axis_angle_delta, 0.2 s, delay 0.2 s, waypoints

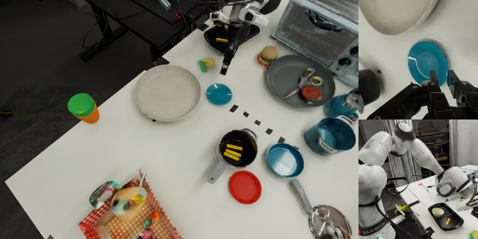R 502 -268 66, 18 -59 -79, -26 74 -62, 20. Camera 699 -755 654, -29 34 -89, 76 65 0

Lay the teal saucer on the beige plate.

position: 0.9 0.1 -0.1; rotation: -0.53 -0.84 -0.12 2.0; gripper: 2.0
